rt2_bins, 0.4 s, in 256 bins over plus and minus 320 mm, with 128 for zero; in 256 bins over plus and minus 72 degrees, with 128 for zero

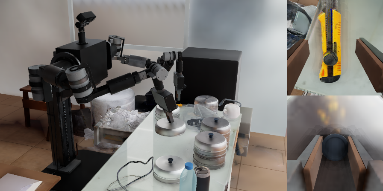R 648 -314 191, 24 24 -94, 71 -70 0, 23. L 535 312 73, 0 0 -100, 43 -90 0, 45. Camera 1021 -1742 852, -32 88 -34, 94 34 0

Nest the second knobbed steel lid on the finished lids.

0 118 79 126 128 128 128 255 128 128 128 128 128 128 96
